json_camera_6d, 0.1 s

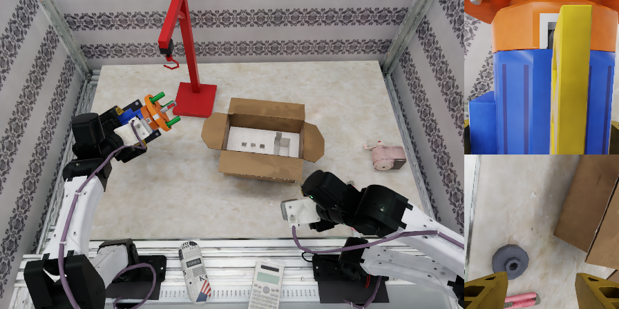R 189 120 815, -25 4 97, -21 -98 -1, 48. L -282 -74 904, 20 -47 86, 50 80 32, 86. Camera 956, -2 -49 -87
{"right": {"position": [0.189, 0.120, 0.815], "rotation": [-0.945, 0.205, -0.254, -0.209, -0.978, -0.011], "gripper": 0.048}, "left": {"position": [-0.282, -0.074, 0.904], "rotation": [0.842, -0.369, -0.394, 0.503, 0.801, 0.324], "gripper": 0.086}}

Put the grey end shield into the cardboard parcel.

{"right": {"position": [0.216, 0.139, 0.840], "rotation": [-0.939, 0.260, -0.226, -0.295, -0.945, 0.141], "gripper": 0.049}, "left": {"position": [-0.294, -0.094, 0.905], "rotation": [0.798, -0.466, -0.383, 0.590, 0.732, 0.340], "gripper": 0.046}}
